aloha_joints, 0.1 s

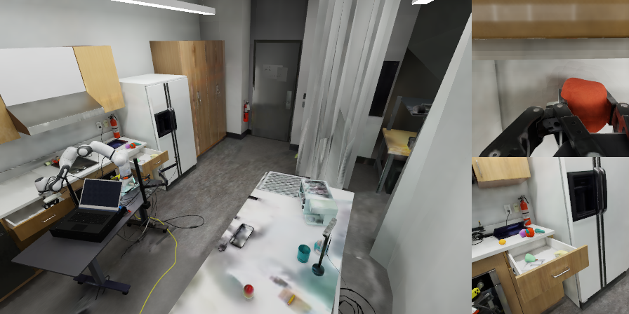R joints 118 51 21 -91 -21 138 71, 476 497 75, -2 3 -100, 24 97 2, 39. Camera -1600 1720 1543, 19 -86 -48, -98 -21 0
[2.054, 0.899, 0.361, -1.591, -0.370, 2.412, 1.246, 0.44]

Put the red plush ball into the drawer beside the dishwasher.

[2.088, 0.929, 0.331, -1.555, -0.395, 2.401, 1.262, 0.00]
